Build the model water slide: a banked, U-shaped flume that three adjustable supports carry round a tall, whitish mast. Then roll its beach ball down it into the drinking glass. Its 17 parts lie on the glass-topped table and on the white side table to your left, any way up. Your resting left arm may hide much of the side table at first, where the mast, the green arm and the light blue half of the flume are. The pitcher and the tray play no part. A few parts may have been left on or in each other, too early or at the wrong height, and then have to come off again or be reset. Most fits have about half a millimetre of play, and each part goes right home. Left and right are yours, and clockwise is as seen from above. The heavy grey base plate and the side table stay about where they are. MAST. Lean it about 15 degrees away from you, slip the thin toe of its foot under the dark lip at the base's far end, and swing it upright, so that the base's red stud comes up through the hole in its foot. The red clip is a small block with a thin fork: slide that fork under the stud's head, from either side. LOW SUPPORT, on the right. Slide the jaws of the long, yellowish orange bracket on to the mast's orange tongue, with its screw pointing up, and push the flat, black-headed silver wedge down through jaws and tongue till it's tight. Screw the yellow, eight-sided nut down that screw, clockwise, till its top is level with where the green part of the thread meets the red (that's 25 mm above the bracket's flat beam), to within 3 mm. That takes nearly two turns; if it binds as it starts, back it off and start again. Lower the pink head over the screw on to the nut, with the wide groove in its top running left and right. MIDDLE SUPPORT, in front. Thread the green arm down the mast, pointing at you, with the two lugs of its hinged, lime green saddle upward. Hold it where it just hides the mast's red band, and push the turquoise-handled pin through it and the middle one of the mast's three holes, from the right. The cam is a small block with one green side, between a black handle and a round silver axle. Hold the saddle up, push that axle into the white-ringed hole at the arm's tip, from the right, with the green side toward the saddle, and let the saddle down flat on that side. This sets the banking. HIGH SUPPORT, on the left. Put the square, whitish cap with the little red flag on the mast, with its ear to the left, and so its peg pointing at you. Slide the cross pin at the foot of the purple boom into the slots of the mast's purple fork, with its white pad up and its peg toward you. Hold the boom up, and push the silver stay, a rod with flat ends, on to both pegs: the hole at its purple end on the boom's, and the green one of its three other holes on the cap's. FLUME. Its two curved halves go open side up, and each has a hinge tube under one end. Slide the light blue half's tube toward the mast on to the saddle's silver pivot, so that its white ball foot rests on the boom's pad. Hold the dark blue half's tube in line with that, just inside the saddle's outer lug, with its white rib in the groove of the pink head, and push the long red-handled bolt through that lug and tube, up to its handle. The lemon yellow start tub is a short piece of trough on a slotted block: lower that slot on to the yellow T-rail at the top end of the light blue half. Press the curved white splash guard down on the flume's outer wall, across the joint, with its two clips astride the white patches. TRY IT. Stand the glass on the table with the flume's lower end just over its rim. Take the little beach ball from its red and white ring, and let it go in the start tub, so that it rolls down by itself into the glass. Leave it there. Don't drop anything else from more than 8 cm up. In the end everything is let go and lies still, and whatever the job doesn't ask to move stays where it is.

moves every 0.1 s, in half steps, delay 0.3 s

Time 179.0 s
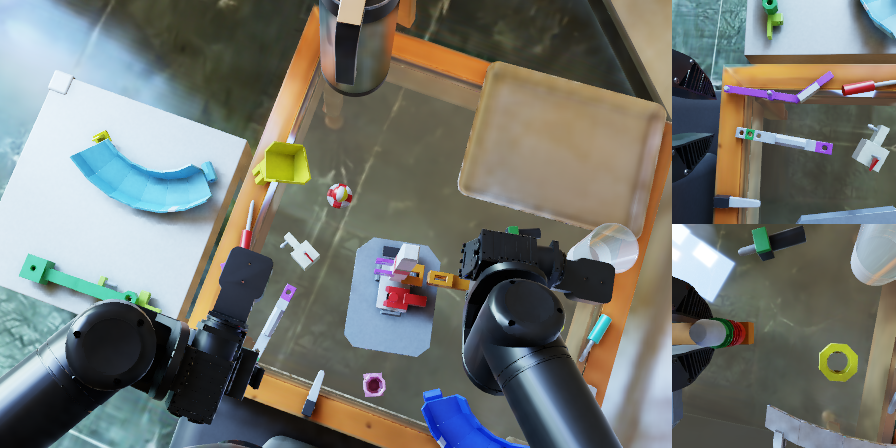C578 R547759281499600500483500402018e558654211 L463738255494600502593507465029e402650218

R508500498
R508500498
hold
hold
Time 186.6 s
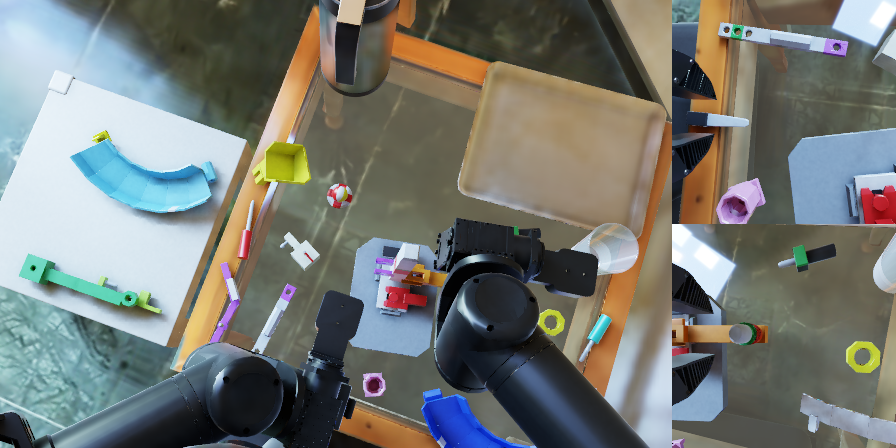C578 R539748283500600501483501401034e566651214 L489758245496600502595505468029e422657223

Le498500517
Le496500518
L496500505
hold
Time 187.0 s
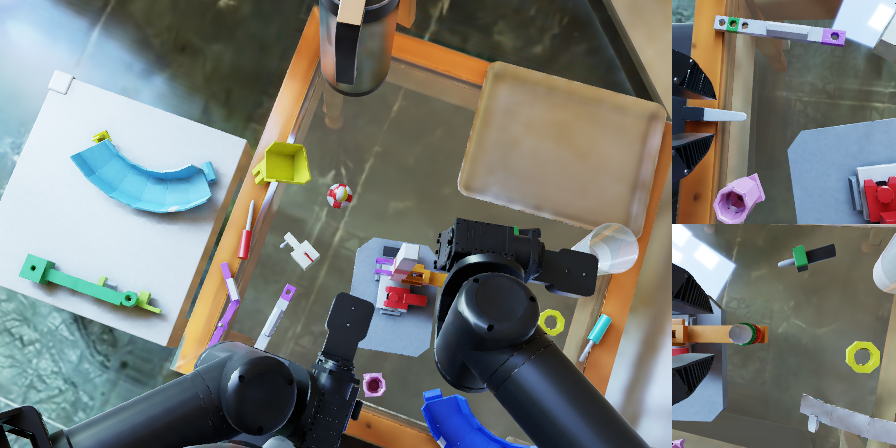C578 R539748283500600501483501401034e566651214 L491760245495600502594506466029e425658224

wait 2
L498516501501502502500
L496528502
L498528501
L498522501
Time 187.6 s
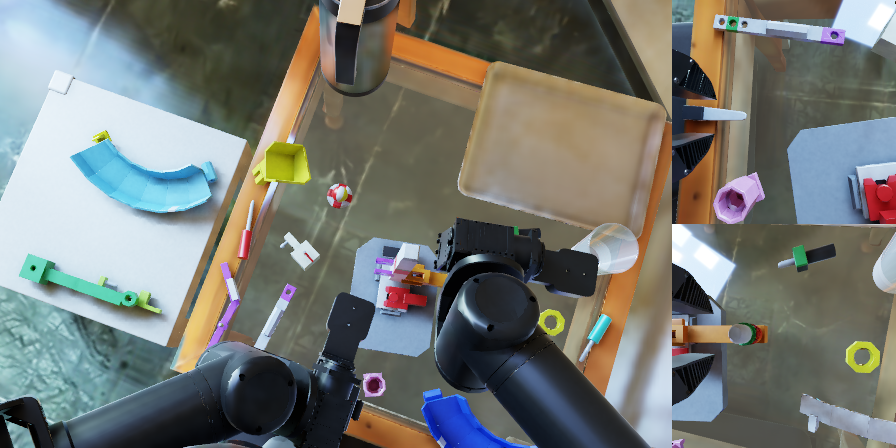C578 R539748283500600501483501401034e566651214 L491760245494600502594506466029e424658226

L500518500
L502516499e507500523
L503514501e507500526
L497516504
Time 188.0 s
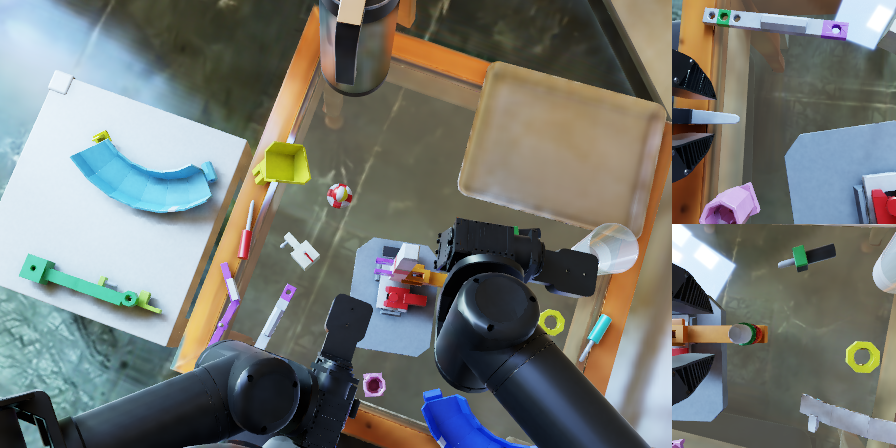C578 R539748283500600501483501401034e566651214 L490766246494600503593507465029e426658228

L498516501
L500512500
L503504501501500502470
L503500501501500502470
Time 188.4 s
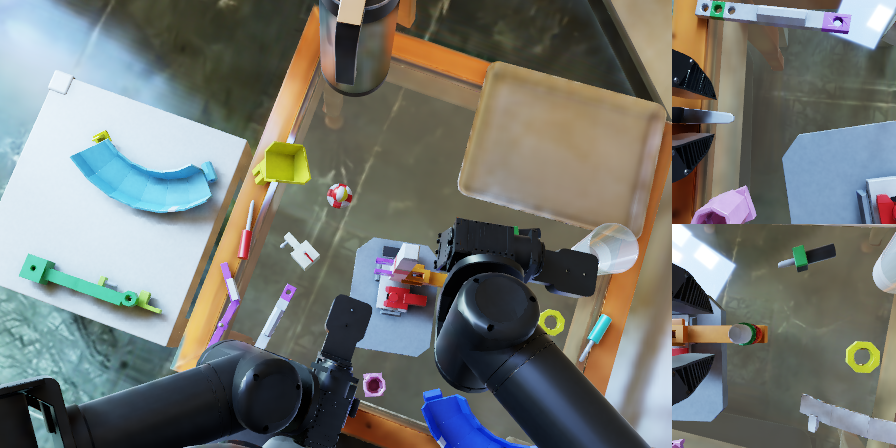C578 R539748283500600501483501401034e566651214 L490769246494600503593507465029e427658231

L504500500500500500480e499500512
L502500499500500500487e499500512
L497500504500500500487
L500500500500500500487
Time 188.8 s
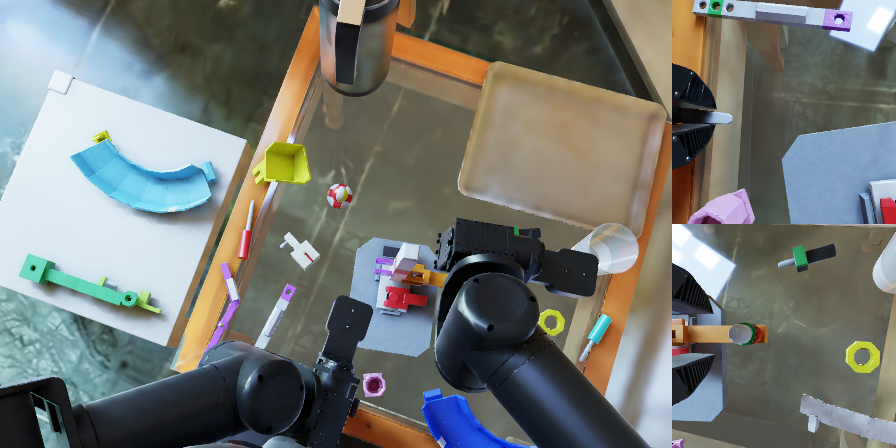C578 R539748283500600501483501401034e566651214 L490770245493600503594507465013e428658231

hold
hold
hold
hold
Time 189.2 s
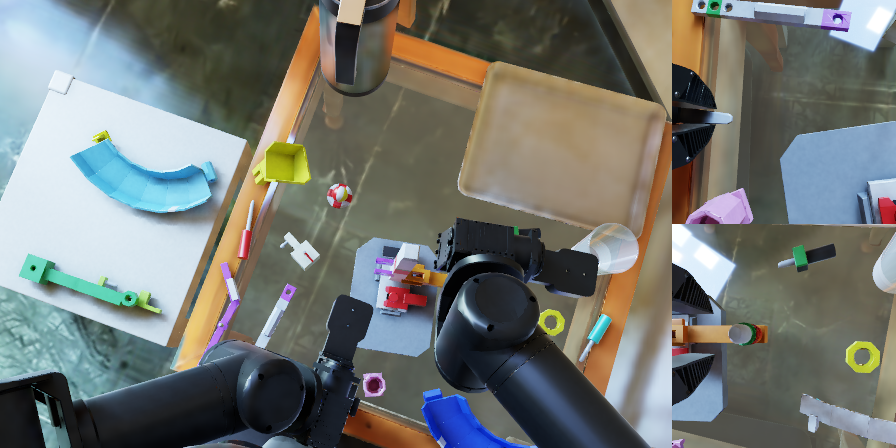C578 R539748283500600501483501401034e566651214 L490770246493600503593508465013e428658232

hold
hold
L500472500
L503444501
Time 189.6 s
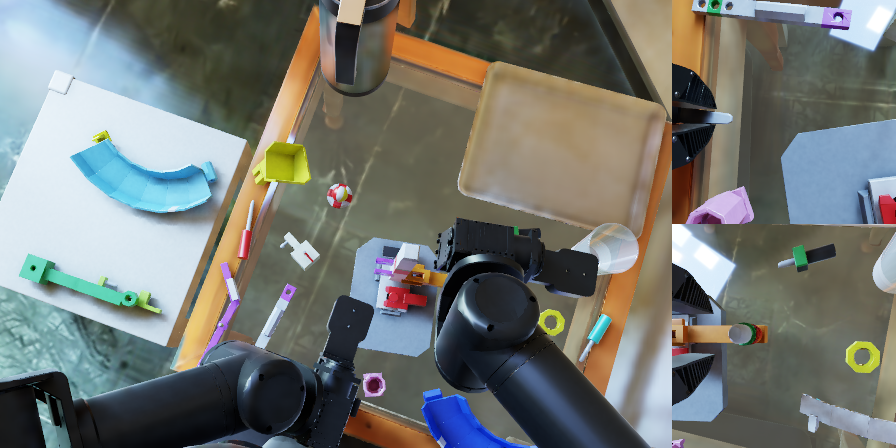C578 R539748283500600501483501401034e566651214 L490770246493600503593508465013e427658232

L510434520500492487490
L512436537499484476490
L504440552499480471490
L511442553500480469490
L507444557501480470490
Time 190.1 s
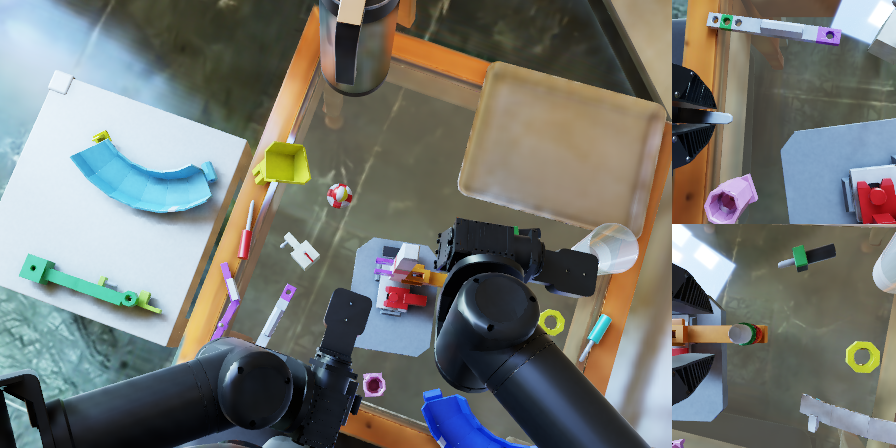C578 R539748283500600501483501401034e566651214 L491759248498600502595502468013e421657232

L508444554499478471490
L505442558501478470490
L507440557500480469490
L503440559501480470490
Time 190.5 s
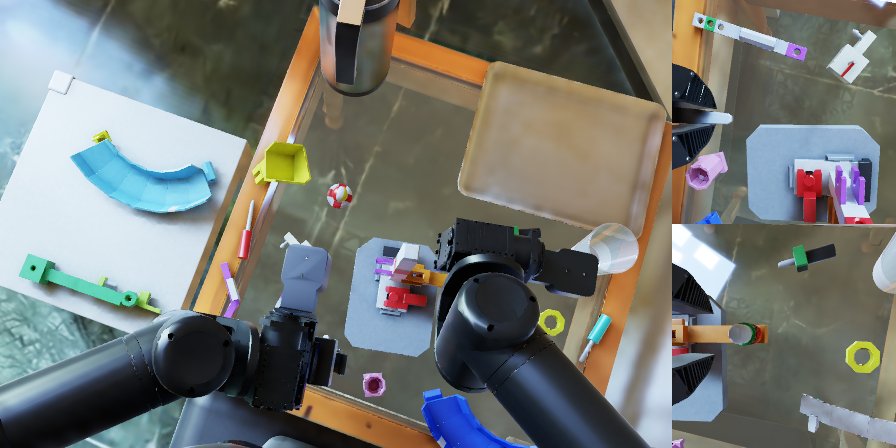C578 R539748283500600501483501401034e566651214 L493748259520598502597481483013e408654232

L502440562501478470490
L502438557501480470490
L502436560501480470490
L502434562502480470490
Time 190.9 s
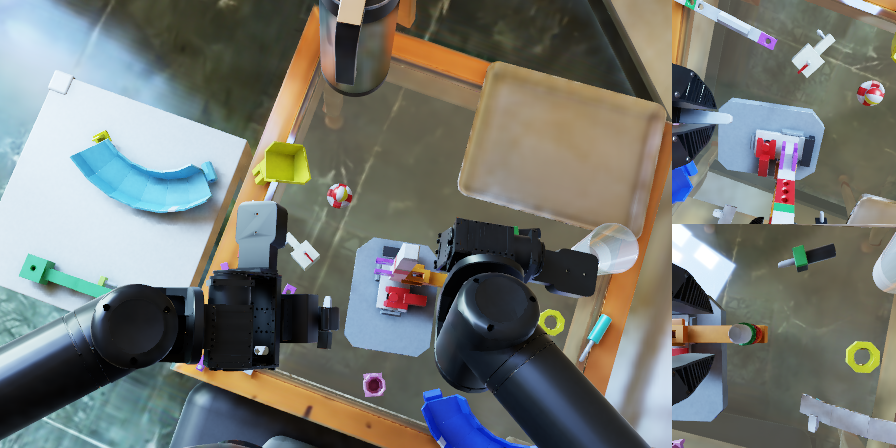C578 R539748283500600501483501401034e566651214 L495735270541591506591459497013e399650232

L501436563502480470490
L499436559501480470490
L498436562501478472490
L501438563501478470490
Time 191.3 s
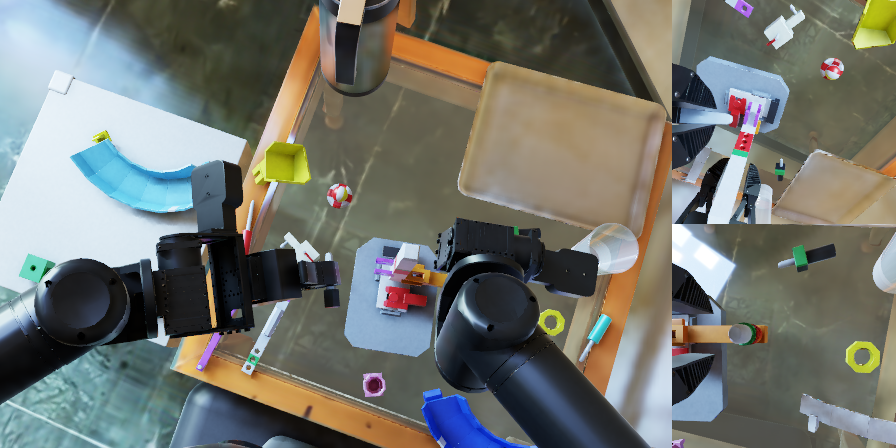C578 R539748283500600501483501401034e566651214 L496722282559580514579440510013e392646231

L500438561501480470490
L496440563503480471490
L498440562502478470490
L500440561501478470490
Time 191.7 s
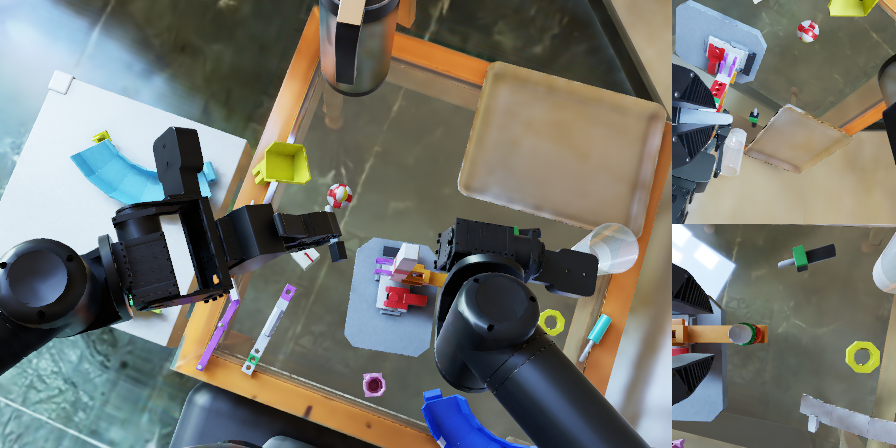C578 R539748283500600501483501401034e566651214 L497709295572565523562424521013e389644229

L498442562501478470490
L494442564501478470490
L491444561501478470490
L491444561503478471490
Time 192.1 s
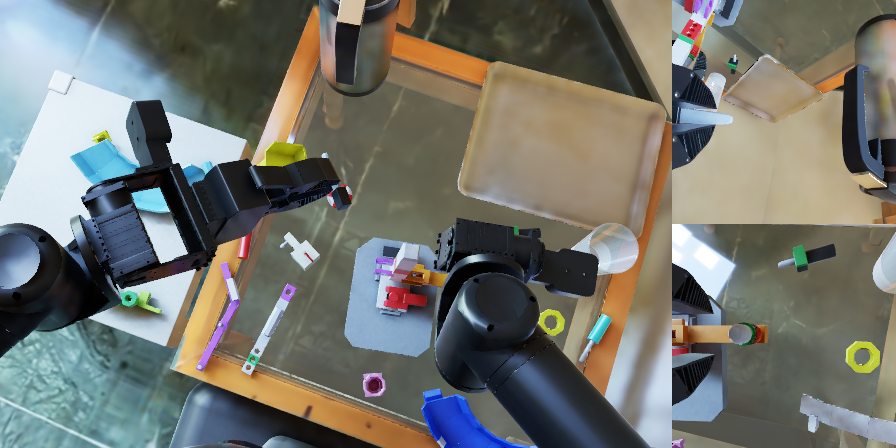C578 R539748283500600501483501401034e566651214 L497696307580548536539412528013e390644227

L489444562501478472490
L487442563501478470490
L486442564502478470490e536520491
L484444560503478471490e540520491
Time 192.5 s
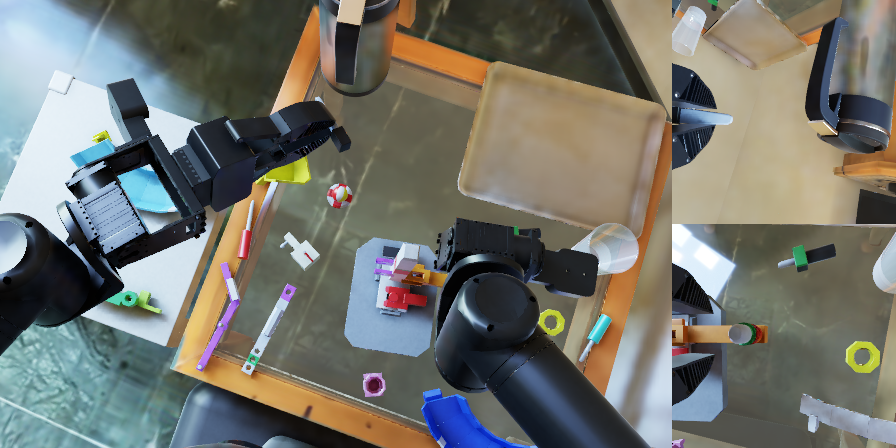C578 R539748283500600501483501401034e566651214 L496684320582530549515406531013e393646225

L482442561502478470490
L481442564502478470490
L481444564501478472490
L490466537501486484490
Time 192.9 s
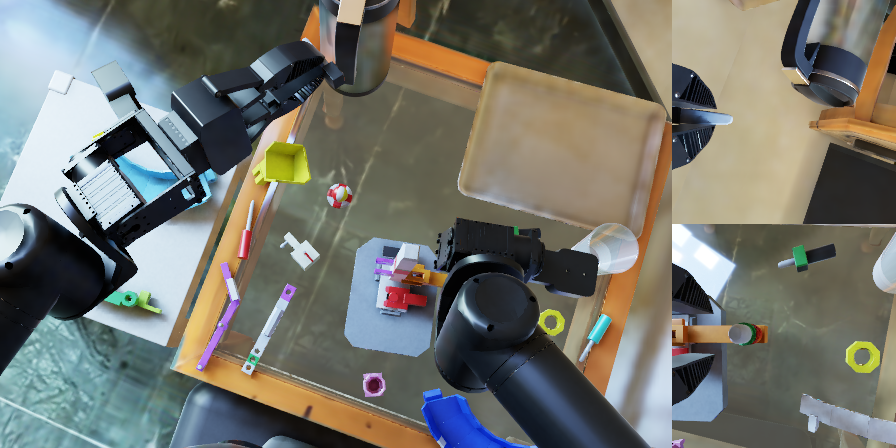C578 R539748283500600501483501401034e566651214 L493672332578511561489405531013e400650224

L497488511502496495490
hold
hold
L498496501
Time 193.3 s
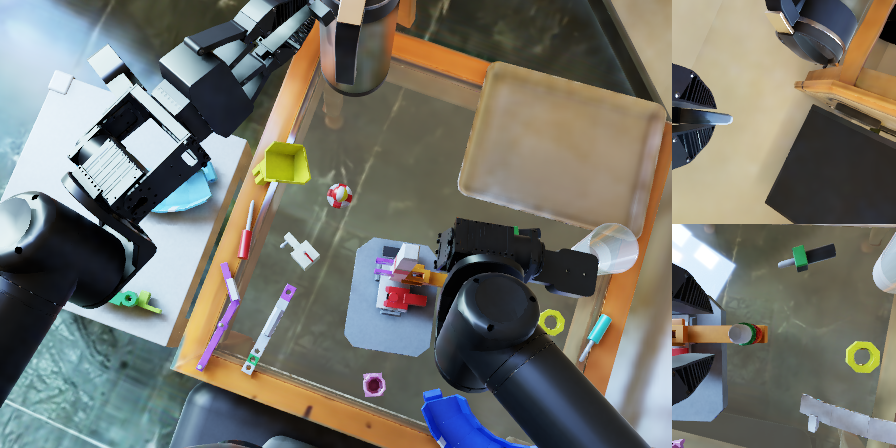C578 R539748283500600501483501401034e566651214 L491664341571499570472408528013e406653224

L498496501
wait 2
R500494518507496496500e498500501
R502478564529486492500e498502496
R494450624554474488500e498502492
R483414659573466485500e497504490
R465374673586462483500e498504487
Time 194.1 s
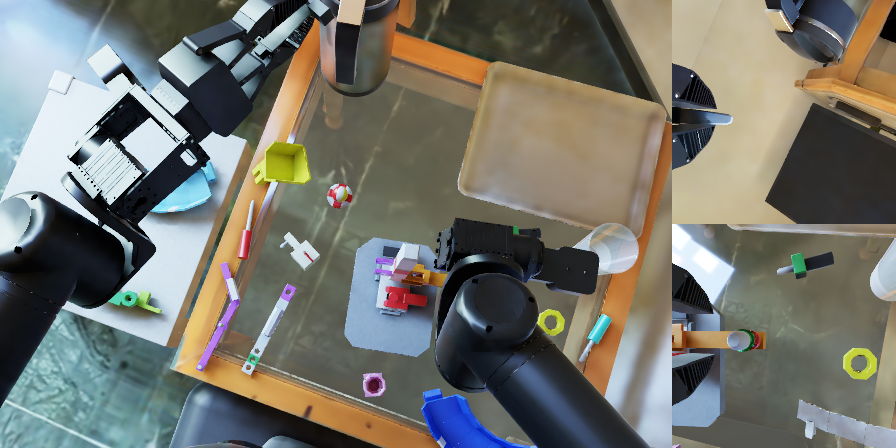C578 R539746289503599511488512401034e566651214 L490663342571499570471408528013e406653224

R444342657587458482500e497504486
R427328625583456482500e496504484
R423336587571460486500e497504486
R433370548554468490500e498504487
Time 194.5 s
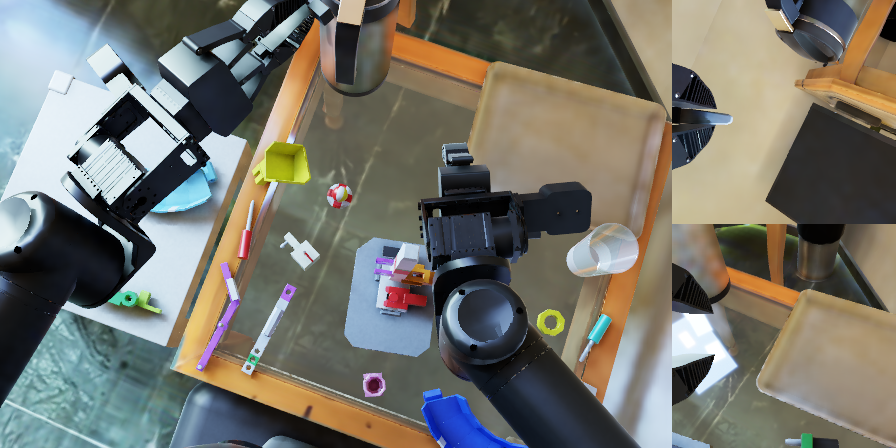C578 R534724321505579561515560422034e565651212 L490663342571499570471408528013e406653224

R458422524532480492500e498502492
R485474506512494496500e500500496
hold
hold
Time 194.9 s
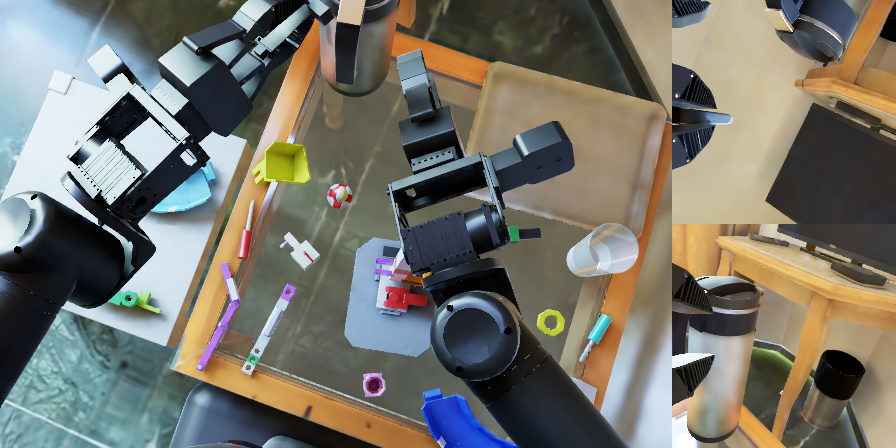C578 R520693338490542590538585465034e565652210 L490663342571499570471408528013e406653224

hold
hold
R501494502502498499500e502500499
R505482509510498497500e499500498
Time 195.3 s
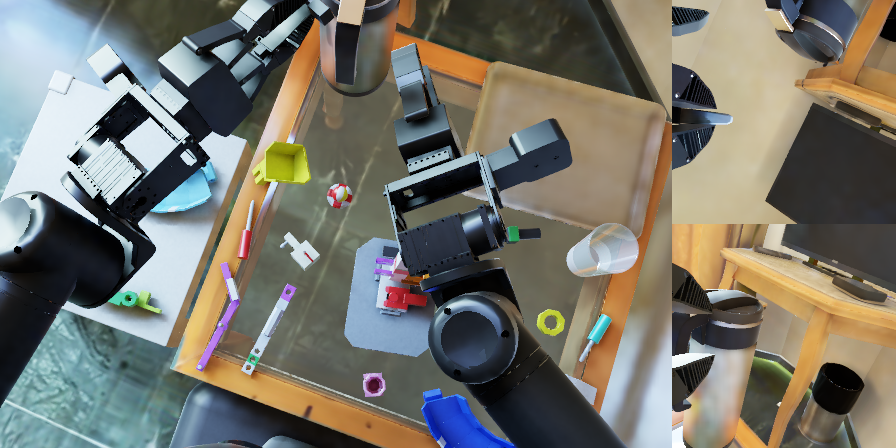C578 R519692338489539591539586468034e565652209 L490663342571499570471408528013e406653224

R513464516519500493500e498502496
R516454519523500488500e495502496
R514438522530496484500e493504495
R510424520535494480500e489506492
R506418515537494476500e486506491
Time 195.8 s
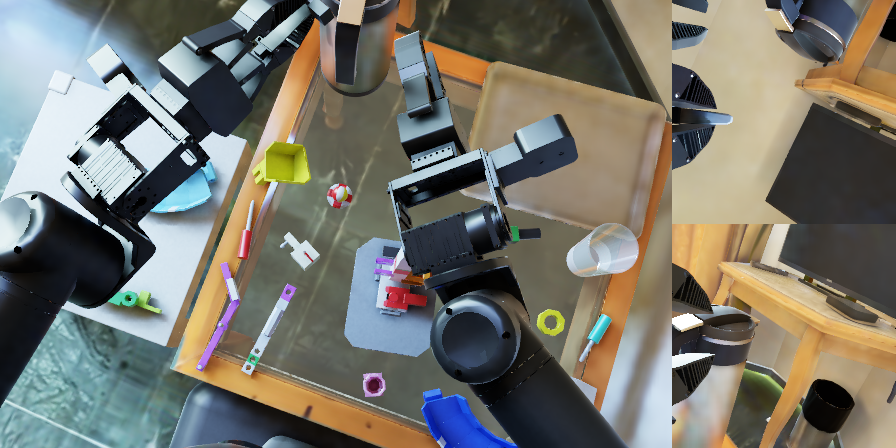C578 R520686341489530595543587477034e565652209 L490663342571499570471408528013e406653224

R498416510541492474500e485506492
R492420502542490472500e485506492
R485430492539488466500e486506489
R477440485537486463500e485506488
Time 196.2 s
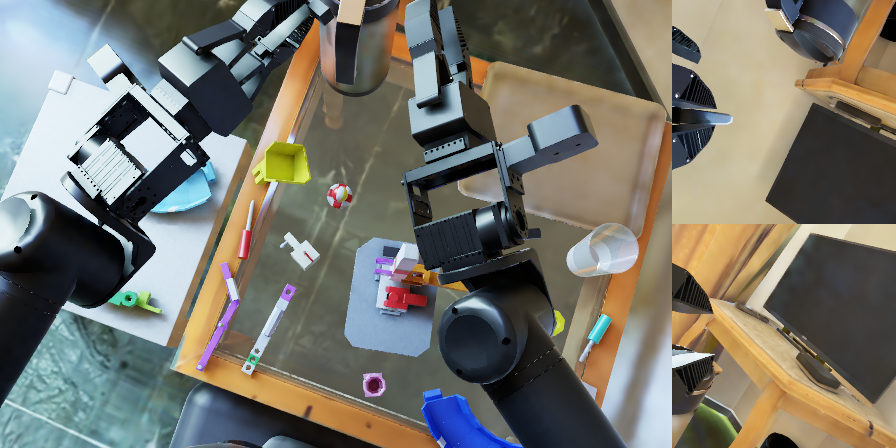C578 R522669344487505599559581504034e564653207 L490663342571499570471408528013e406653224

R469454480534484462500e483506489
R465472475529482460500e485506488
R463490472525482460500e486506489
R463506472522482459500e486504489
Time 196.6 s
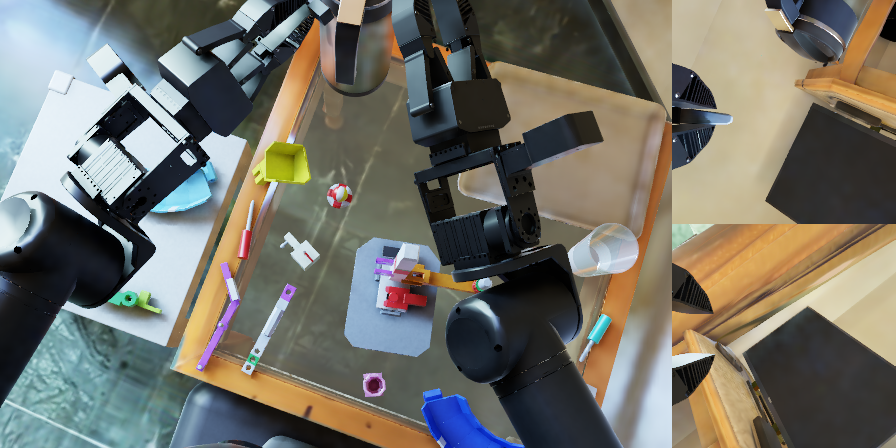C578 R518653342474480594576556533034e561654205 L490663342571499570471408528013e406653224

R462520470517482462500e486504489
R467530472511484465500e486504489
R471536474508486467500e488504490
R477536481504488473500e489504492
